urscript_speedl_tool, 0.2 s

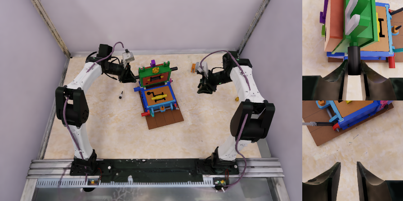R 212 768 501, -74 65 17, 22 -1 98, 26. L -113 784 580, 87 48 12, 25 -21 -95, 19. Camera 945, -3 87 49, 100 3 0

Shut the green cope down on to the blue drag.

speedl(in_tool([0.000, 0.000, 0.000, 0.00, 0.00, 0.00]), a=5) # right
rq_move(175) # right
speedl(in_tool([-0.006, 0.044, 0.003, 0.18, 0.00, 0.30]), a=5) # left
rq_move(200) # left
